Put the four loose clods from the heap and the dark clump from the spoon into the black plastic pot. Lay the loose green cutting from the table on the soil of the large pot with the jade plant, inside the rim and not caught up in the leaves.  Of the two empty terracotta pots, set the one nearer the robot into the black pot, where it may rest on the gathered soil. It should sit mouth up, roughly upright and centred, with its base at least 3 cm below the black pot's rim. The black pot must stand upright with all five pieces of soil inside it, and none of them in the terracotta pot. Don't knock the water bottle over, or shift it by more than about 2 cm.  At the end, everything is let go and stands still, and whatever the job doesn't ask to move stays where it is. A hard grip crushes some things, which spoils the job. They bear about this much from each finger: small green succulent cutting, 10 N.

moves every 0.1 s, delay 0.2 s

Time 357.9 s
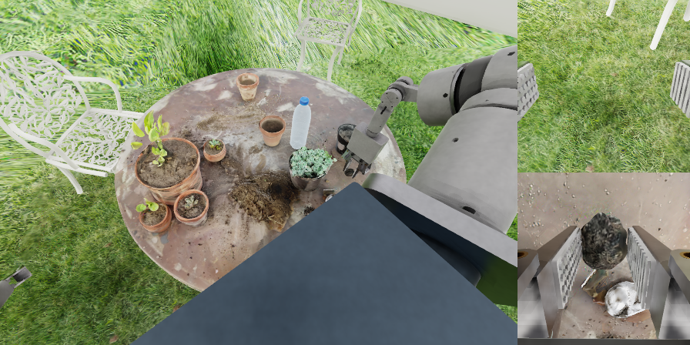C554 R589684383500600500565500424031e646575346 L320694292454568557579501561080e402628186 E464554

R506495512
R506495513500499500500
R506496513
R505496513
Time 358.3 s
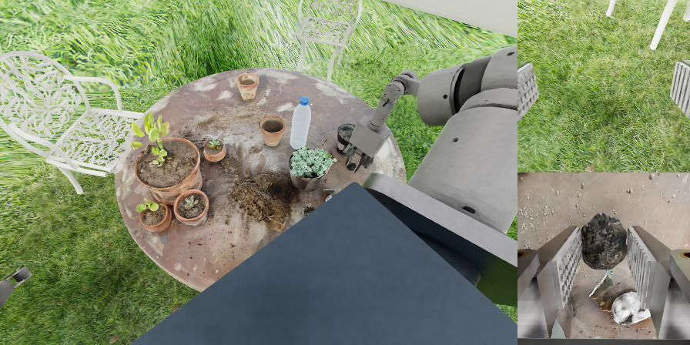C554 R591682389500600500565500424031e646573348 L320694292454568557579501561080e402628186 E464554

R504496513
R504496513
R504496513
R505496513
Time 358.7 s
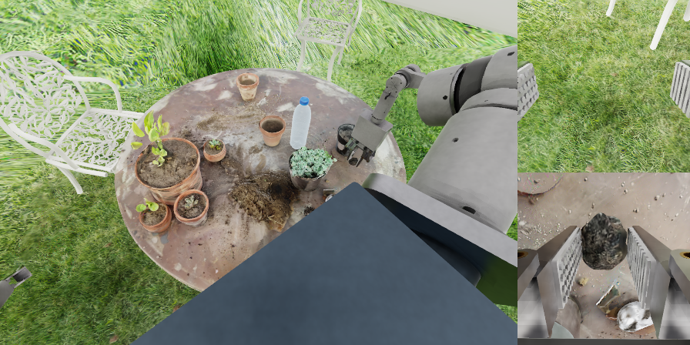C554 R594680394500600500565500424031e646571350 L320694292454568557579501561080e402628186 E464554

R504496513
R504496514
R503496514
R503496514
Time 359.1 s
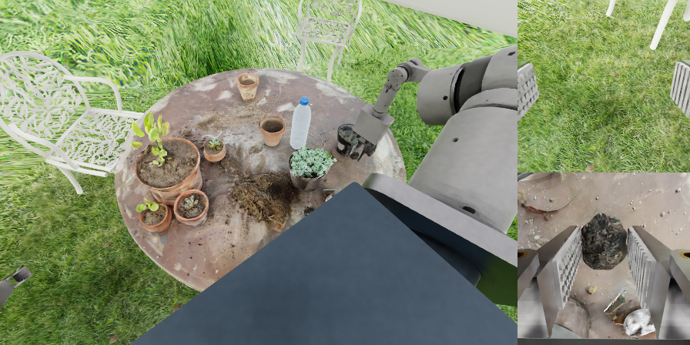C554 R596678400500600500565500424031e645570353 L320694292454568557579501561080e402628186 E464554

R503496514
R503496514
R503496514
R502496513
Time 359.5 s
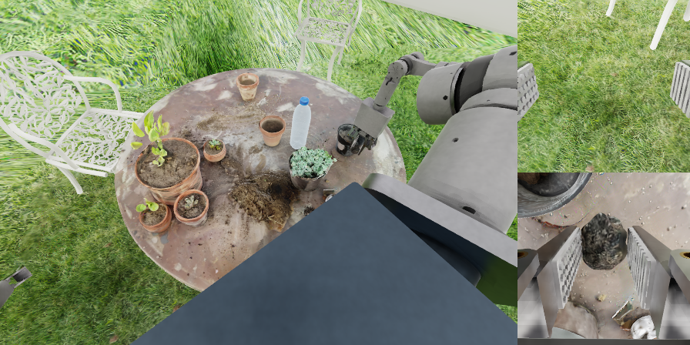C554 R597677406500600500565500424031e643569356 L320694292454568557579501561080e402628186 E464554

R502496513
R502497514
R502497515
R502496514
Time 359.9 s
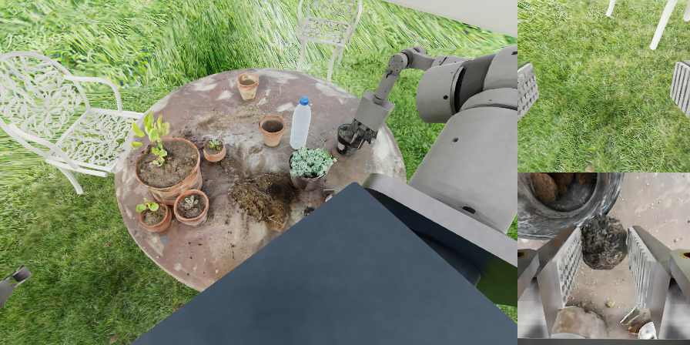C554 R598675411500600500565500424031e642569358 L320694292454568557579501561080e402628186 E464554

R502496514
R502497513
R502497512
R501498509
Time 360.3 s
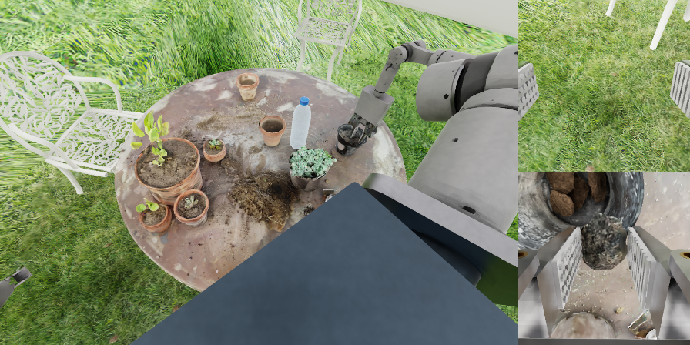C554 R599674417500600500565500424031e640568361 L320694292454568557579501561080e402628186 E464554

R501498508
R501498508
R501498508
R500499507
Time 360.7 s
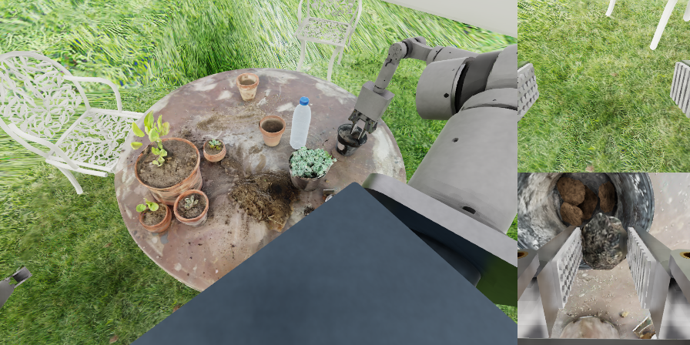C554 R599673421500600500565500424031e638568363 L320694292454568557579501561080e402628186 E464554

R500499507
R500499506
R501498506
R501499505
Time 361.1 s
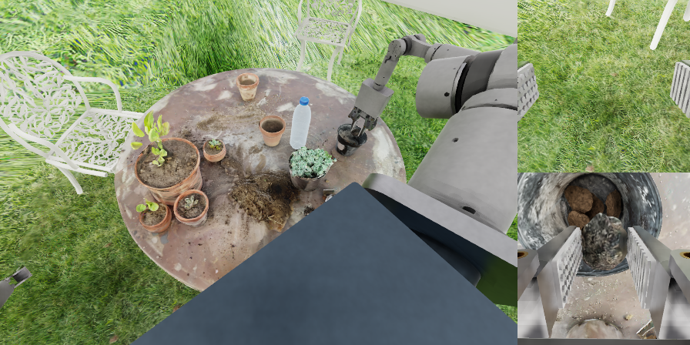C554 R600672424500600500565500424031e637568365 L320694292454568557579501561080e402628186 E464554

R500499504
R500499504
R501499504
R500499504
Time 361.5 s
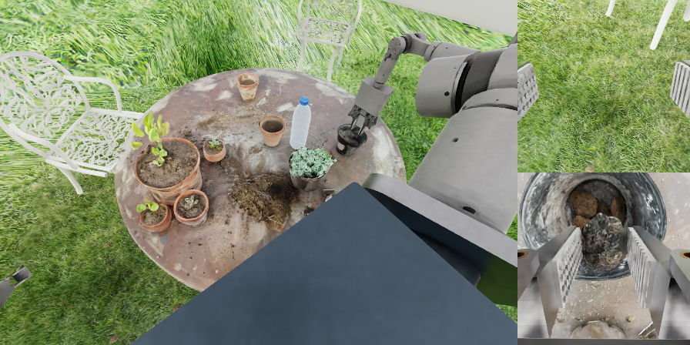C554 R600672425500600500565500424031e636568366 L320694292454568557579501561080e402628186 E464554

R500499504
R500499504
R501499504
R500499504
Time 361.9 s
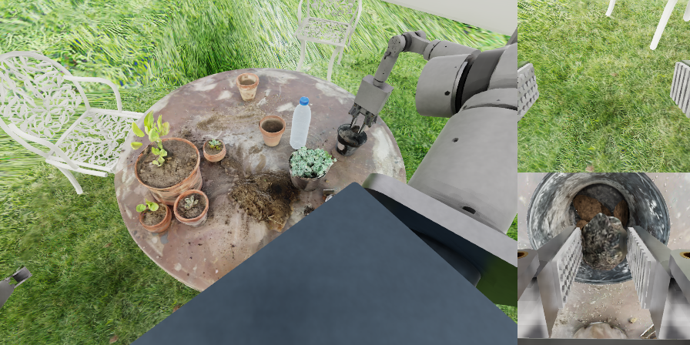C554 R600671427500600500565500424031e635568367 L320694292454568557579501561080e402628186 E464554

R500500504
R500499504
R500499503
hold
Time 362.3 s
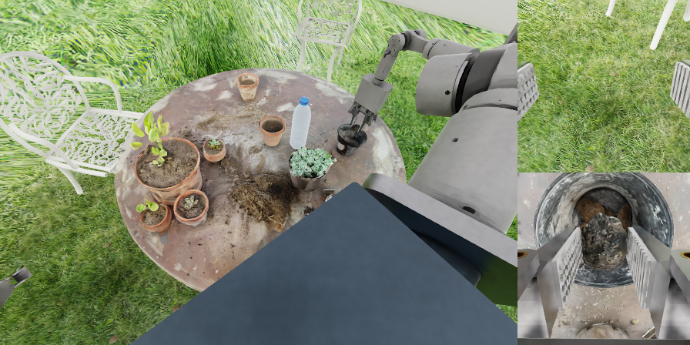C554 R600671429500600500565500424031e634568367 L320694292454568557579501561080e402628186 E464554

hold
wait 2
R501506500
R502512501
R501515500
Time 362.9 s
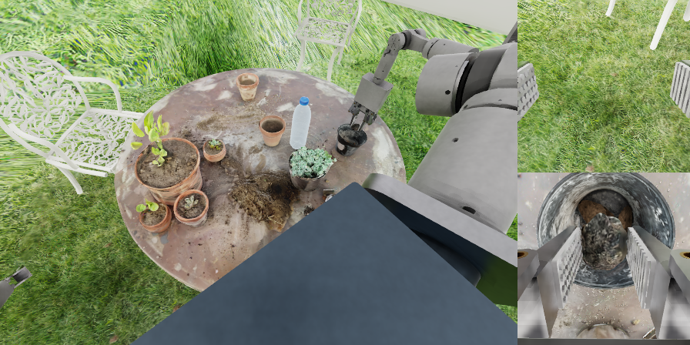C554 R600671429500600500565500424031e634568368 L320694292454568557579501561080e402628186 E464554

R500514500
R500509500
R500509501
R500511501
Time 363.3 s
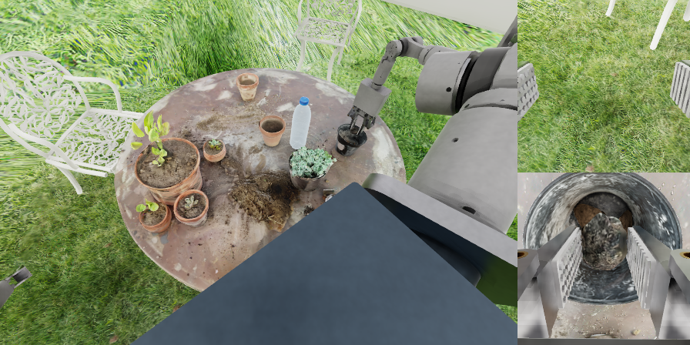C554 R601676429500600500565500424031e632571367 L320694292454568557579501561080e402628186 E464554

R499511500
R499510500
R500509500
R500509500
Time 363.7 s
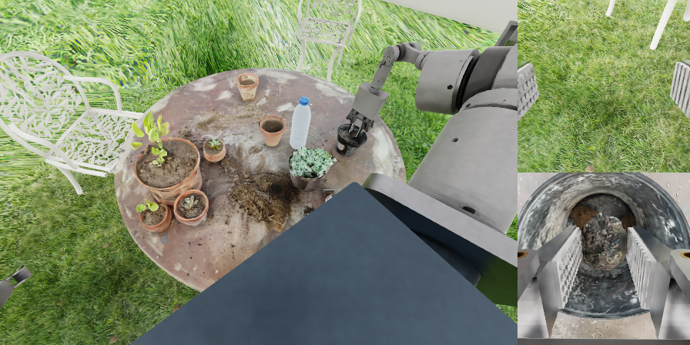C554 R601681429500600500565500424031e631574367 L320694292454568557579501561080e402628186 E464554

R499508500
R499507500
R500506500
R500505500
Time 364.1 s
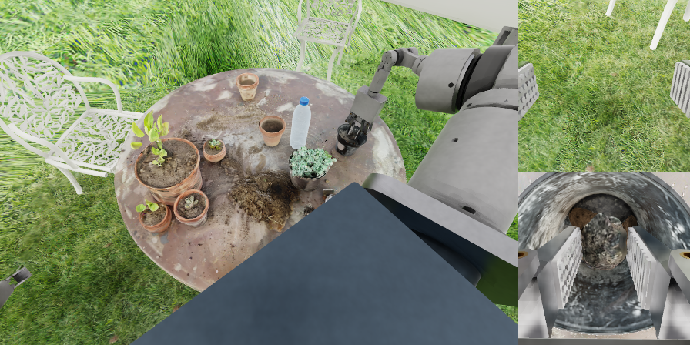C554 R601684429500600500565500424031e630576367 L320694292454568557579501561080e402628186 E464554

R500504500
R499504500
R499504500
R500504500
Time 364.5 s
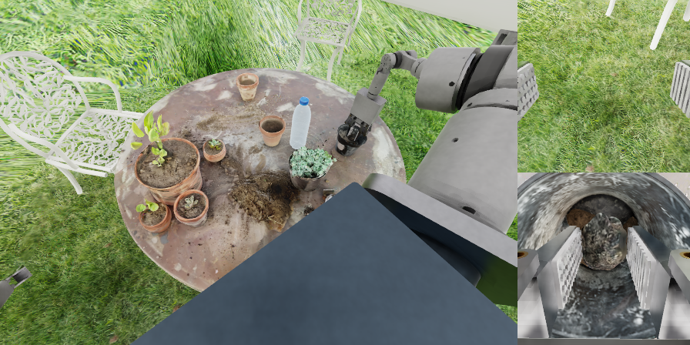C554 R602686429500600500565500424031e629578367 L320694292454568557579501561080e402628186 E464554

R500504501
R499504501
R499504500
R500504500
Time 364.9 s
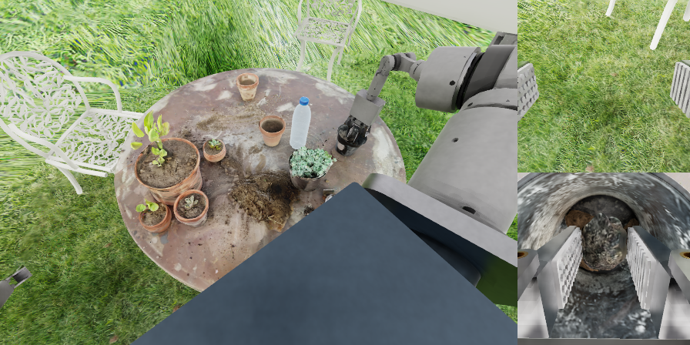C554 R601688430500600500565500424031e628579367 L320694292454568557579501561080e402628186 E464554

R500504500
R499504500
R500504500
R500503500
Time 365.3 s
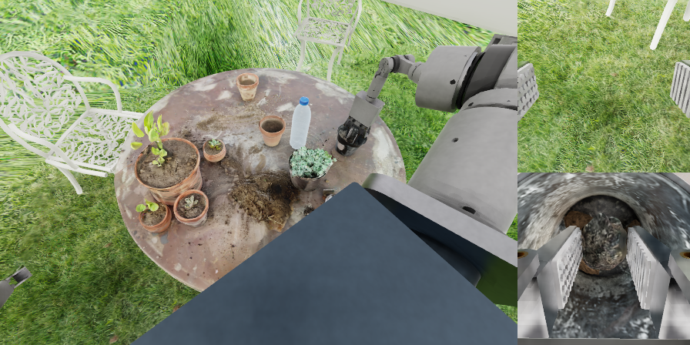C554 R601690430500600500565500424031e627580367 L320694292454568557579501561080e402628186 E464554

R499502500500499500514
R499501500500499500513
R500500500500500500511
hold
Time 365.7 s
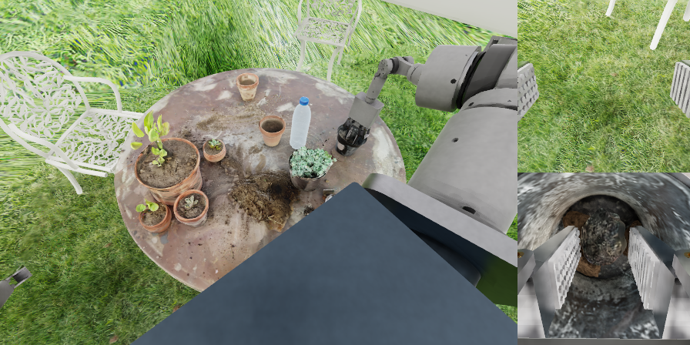C554 R601691430500600500566500425037e627580367 L320694292454568557579501561080e402628186 E464554

hold
hold
hold
hold
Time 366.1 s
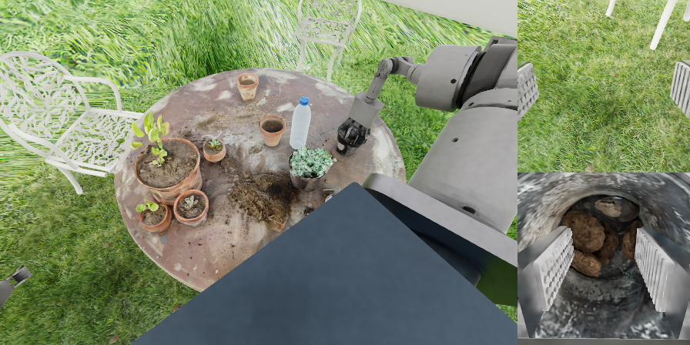C554 R601691430500600500566500425043e627580367 L320694292454568557579501561080e402628186 E464554

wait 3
R500494500
R500488500
R501486501
R501486500
R500486500
R499486499
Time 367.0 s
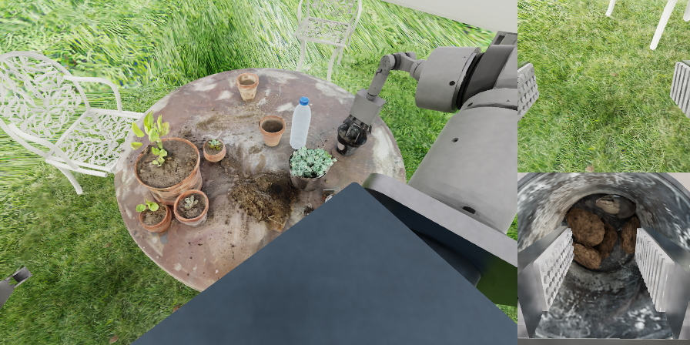C554 R601686429500600500566500425043e629578367 L320694292454568557579501561080e402628186 E464554

R497487498501501500500
R496487497
R497487497500501500500
R497487498500502499500
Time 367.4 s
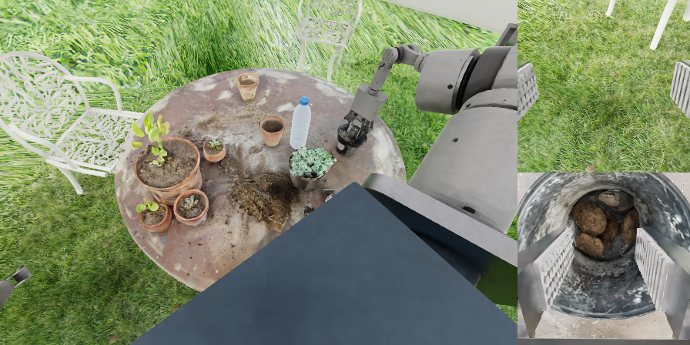C554 R600681429500600501565501424043e631574367 L320694292454568557579501561080e402628186 E464554

R496487498
R496488498
R494491496501502500500
R491493493501503500500
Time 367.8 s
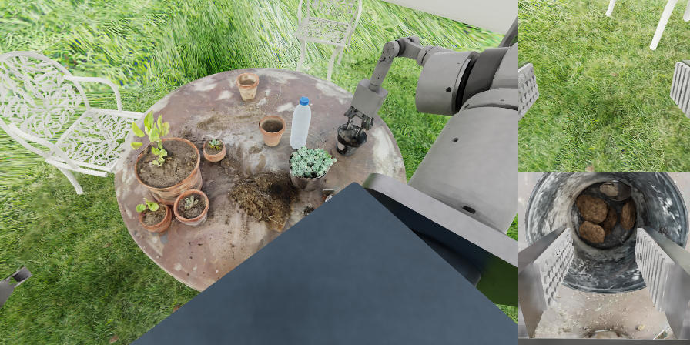C554 R598675428501600501564500423043e633571367 L320694292454568557579501561080e402628186 E464554

R490494492500503500500
R490494493501503500500
R490494494501503500500
R490494493500503500500
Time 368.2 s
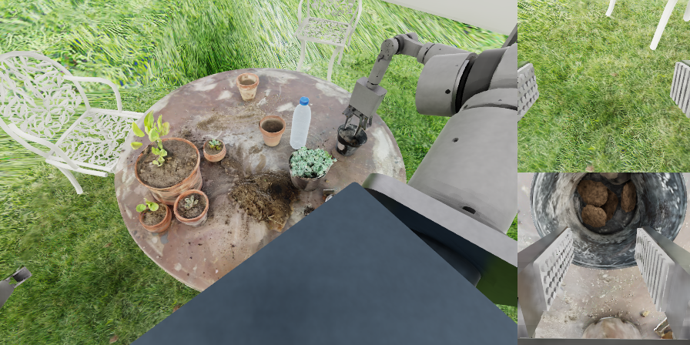C554 R594672425500600502560501420043e634570366 L320694292454568557579501561080e402628186 E464554

R490494494501503500500
R490494494
R489494493501502500500
R489494493501504500500e500504498
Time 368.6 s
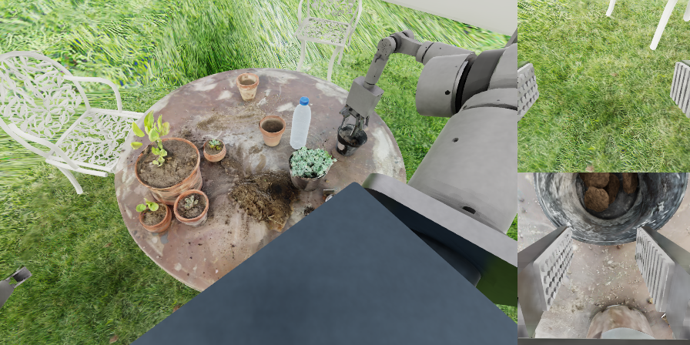C554 R590669422501600503557502418043e635569366 L320694292454568557579501561080e402628186 E464554

R489494493500503500500e499505498
R489495493500503500500
R488495494501503500500
R488494494501503501500
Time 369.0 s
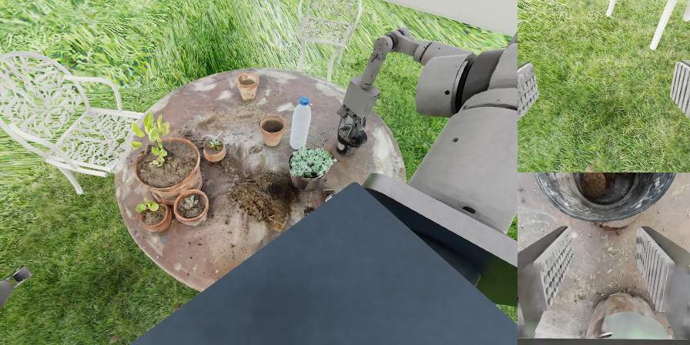C554 R586667419501600504553502415043e635570366 L320694292454568557579501561080e402628186 E464554

R489494494501503501500
R489495494501503500500
R488496494501503500500
R487495494501503500500
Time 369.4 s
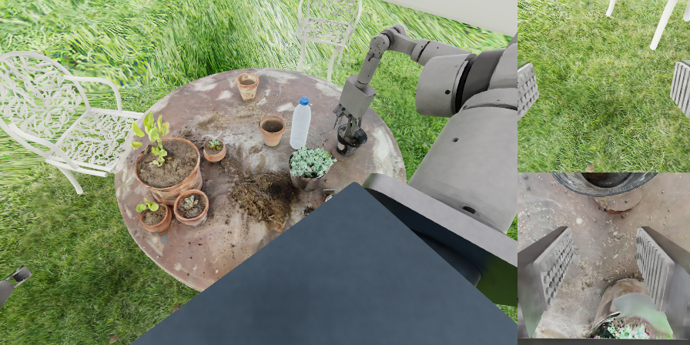C554 R581664417501600505548504413043e635570366 L320694292454568557579501561080e402628186 E464554

R488495494500503500500
R488495494501503500500
R488495494501503500500
R493497496
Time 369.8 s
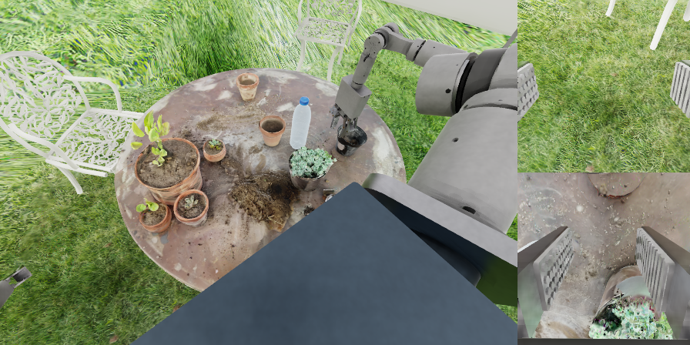C554 R576662414501600506544505410043e634571367 L320694292454568557579501561080e402628186 E464554

R492498498500501500500
R489498496501503500500
R486497496501503501500
R486497496501503501500
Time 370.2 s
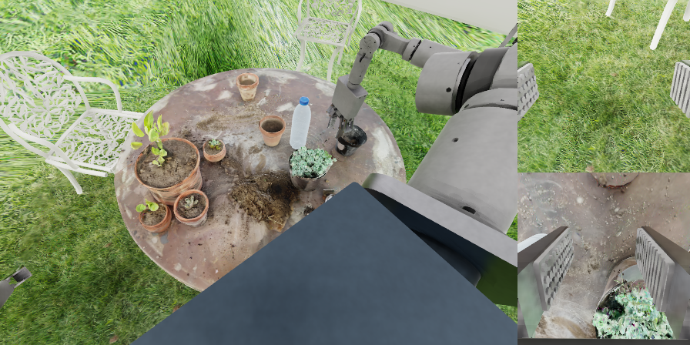C554 R572661412501600507541506409043e632571368 L320694292454568557579501561080e402628186 E464554

R486496496501503500500
R486496495501503500500
R486496496501503501500
R486498497500503501500
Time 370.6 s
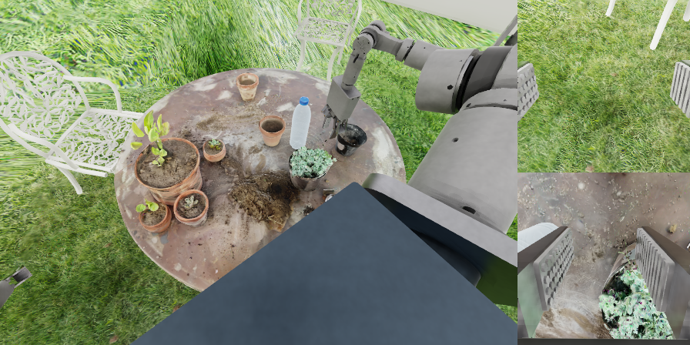C554 R567660410501600509536508407043e630573369 L320694292454568557579501561080e402628186 E464554

R486499498501503500500
R485499498501503500500
R484499498501503500500
R484499498501503501500
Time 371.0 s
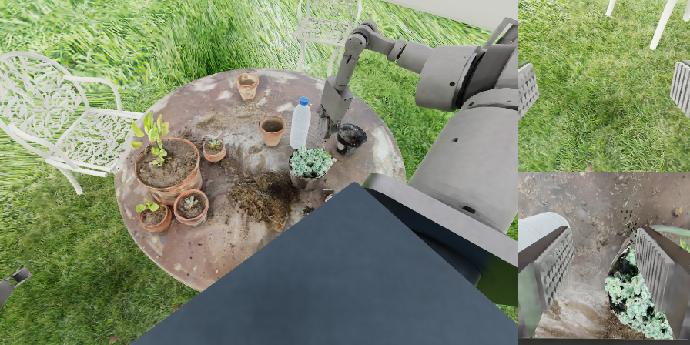C554 R561659409501600510531509405043e626575371 L320694292454568557579501561080e402628186 E464554

R484498498500503501500
R486499498500503500500
R485499500501503500500
R485500500501503501500
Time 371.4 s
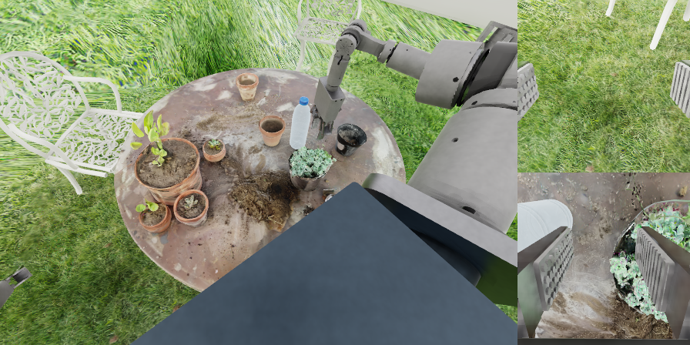C554 R555658408501599510527510404043e622578373 L320694292454568557579501561080e402628186 E464554

R484501501501503501500
R485501501501503500500
R484500501501503501500
R484500501501503501500
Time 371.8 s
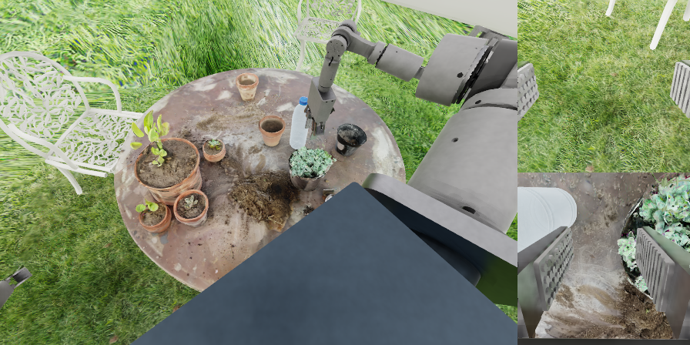C554 R548659408502599512522511403043e616581375 L320694292454568557579501561080e402628186 E464554

R485501501501503500500
R485501503500503501500
R485502504500503501500
R486502504501503500500
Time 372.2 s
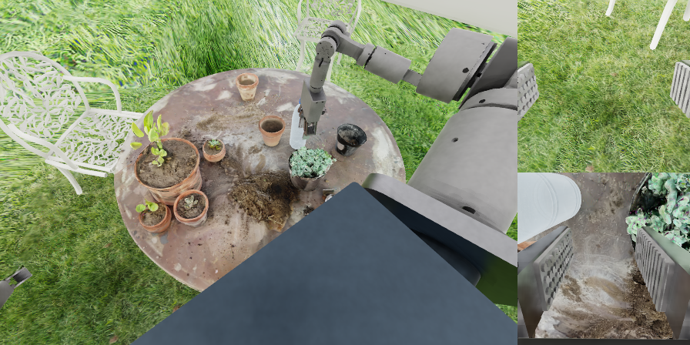C554 R542659409501599513517513402043e610584376 L320694292454568557579501561080e402628186 E464554

R485502504501503500500
R485502505501503501500
R486502505501503501500
R487502504501504501500e484512499
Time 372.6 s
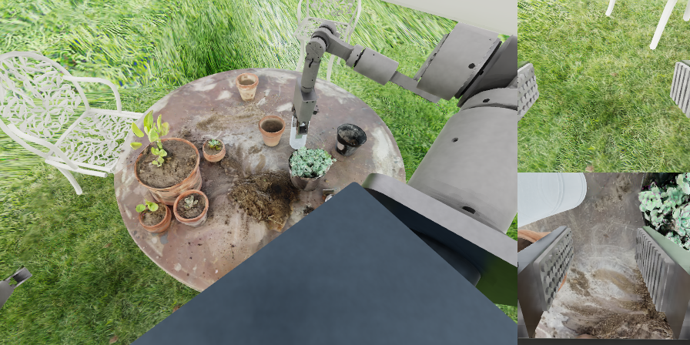C554 R537660410502599514513514402043e605587377 L320694292454568557579501561080e402628186 E464554

R486502505500504501500e483513498
R486503506500503501500
R487502508501503500500
R488503507501503500500
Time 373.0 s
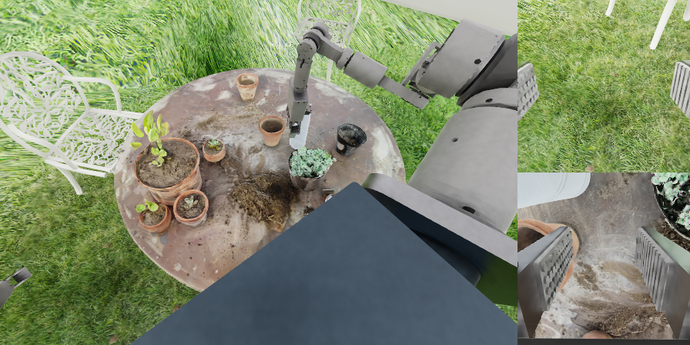C554 R532661413501599515507515401043e599591377 L320694292454568557579501561080e402628186 E464554

R487503507501503501500
R488502506e485510497
R490502506500502501500e485511496
R491502504500503501500
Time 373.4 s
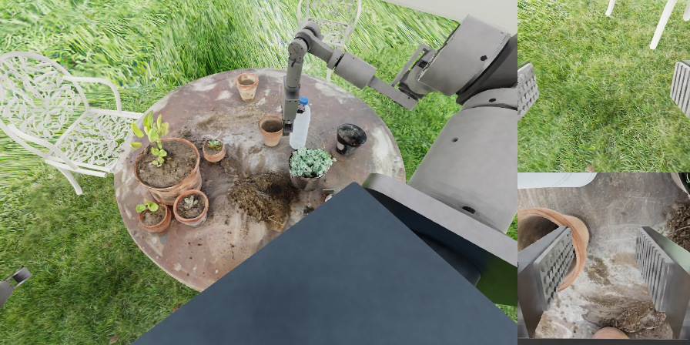C554 R528662416502599516503516401043e593592377 L320694292454568557579501561080e402628186 E464554

R493503504
R493503504500502500500
R494503504
R494503504
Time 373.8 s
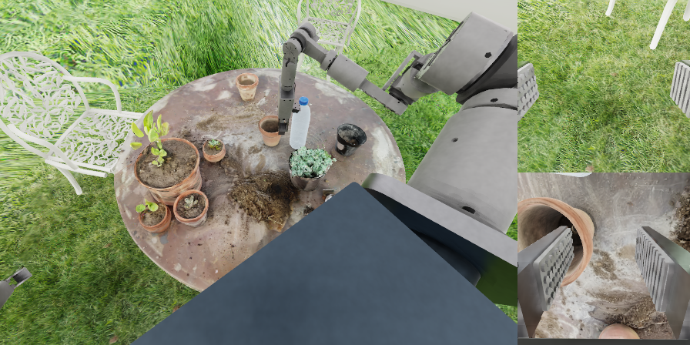C554 R524663418502599517500517401043e589595376 L320694292454568557579501561080e402628186 E464554

R495503503501501500500e492508495
R496503503e492509494
R495503502500501501500
R496502502
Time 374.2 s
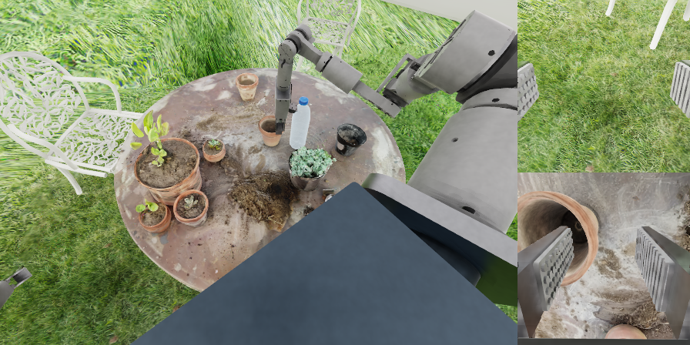C554 R522664419502598517498517402043e585597376 L320694292454568557579501561080e402628186 E464554

R497502502500501500500
R497502502
R497501502
R497502502500501500500
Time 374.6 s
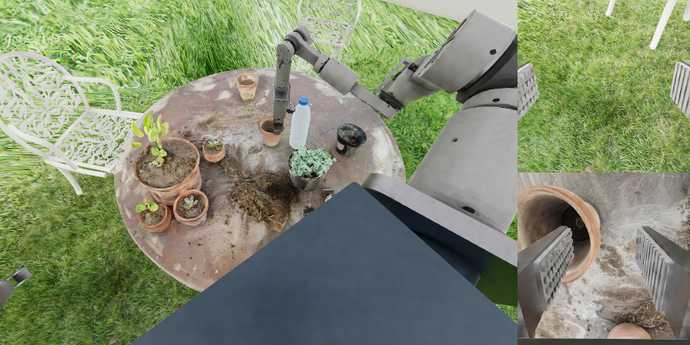C554 R521665420502598517496517402043e584598375 L320694292454568557579501561080e402628186 E464554

R497502502e494505496
R497502502500501501500e494506496
R497502502
R497502502
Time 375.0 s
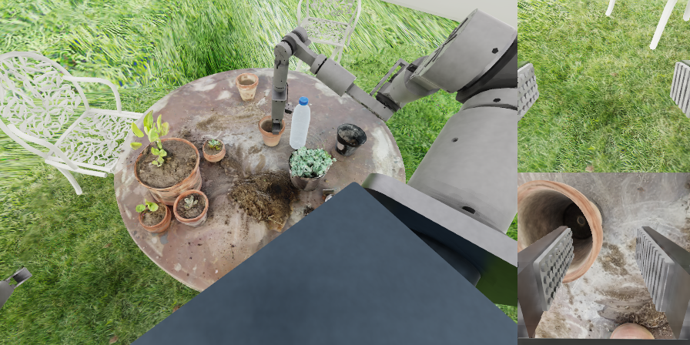C554 R519666421502598517495518402043e582599375 L320694292454568557579501561080e402628186 E464554

R497502502501501500500
R497501501
hold
hold
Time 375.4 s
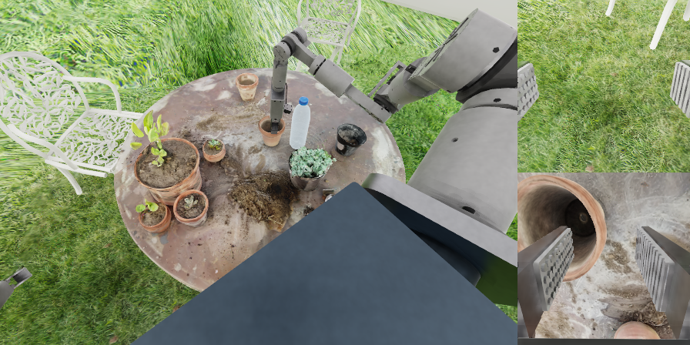C554 R519667422502598518494518402043e580600374 L320694292454568557579501561080e402628186 E464554

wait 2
R499506502
R498511504
R497513504
R498511503499500500500
